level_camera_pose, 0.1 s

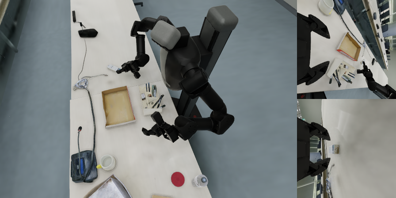R -287 1165 1064, -67 61 42, -53 0 -85, 75. L -6 1004 427, -51 67 54, 73 1 68, 92. Camera 1208, 0 85 53, 100 0 0
R428791516433561542447500415075 L499751357449567554573501568092

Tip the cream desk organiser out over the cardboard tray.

R431780514433561542447500415083 L495752373461568562585500553083
